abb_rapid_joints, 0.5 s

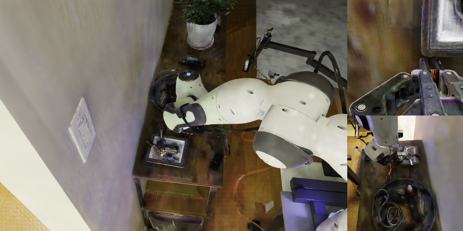R joints -7 50 -32 -101 35 140 38, 513 -383 29, -4 0 -100, 99 -10 -4, 10. Camera 489 334 1046, 7 -62 -78, -99 -12 0
MoveAbsJ [-7.1,50.2,-31.6,-100.8,34.8,140.4,37.8], vmax, fine, tool0;
g_MoveTo 9.8;

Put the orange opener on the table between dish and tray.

MoveAbsJ [-9.5,52.2,-29.2,-99.0,36.8,142.5,35.5], vmax, fine, tool0;
g_MoveTo 2.6;
